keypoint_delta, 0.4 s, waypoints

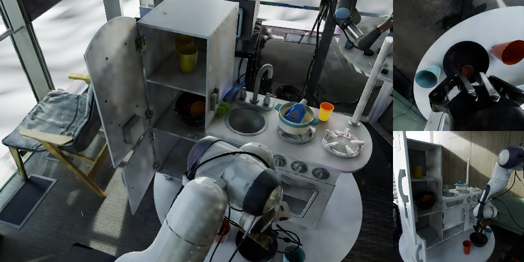R 245 1189 653, 1 100 2, -74 0 67, 38. Camera 853, 0 69 73, 100 0 0

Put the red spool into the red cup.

R358488559469500522525501472
